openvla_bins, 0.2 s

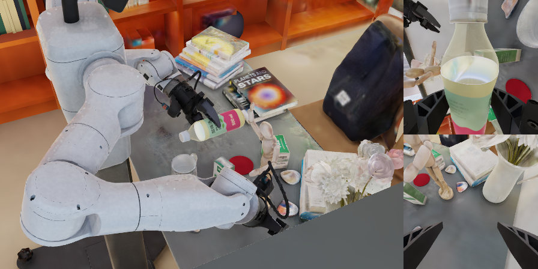R 144 204 1069, 40 31 86, 73 46 -50, 89. L 39 -19 1329, 68 72 -15, -27 44 86, 58. Camera 1090, 0 -73 -69

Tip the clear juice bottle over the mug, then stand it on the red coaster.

128 128 128 128 128 128 253 128 128 128 112 108 149 48
